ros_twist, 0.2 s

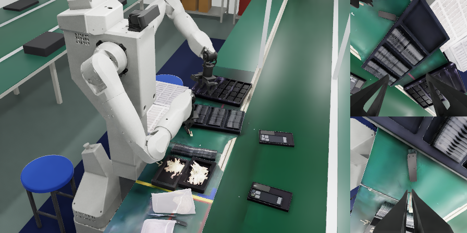R 287 177 57, -3 6 -100, 84 54 1, 9. L 316 406 191, -6 -7 -100, -77 64 0, 84. Camera 815 -1444 1299, -29 77 -56, 94 35 0

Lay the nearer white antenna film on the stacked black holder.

right_twist: {linear: {x: -0.032, y: 0.063, z: -0.012}, angular: {x: -0.18, y: -0.05, z: 0.08}}
right_gripper: {position: 0.005}
left_twist: {linear: {x: 0.000, y: 0.000, z: 0.000}, angular: {x: 0.00, y: 0.00, z: 0.00}}
left_gripper: {position: 0.084}
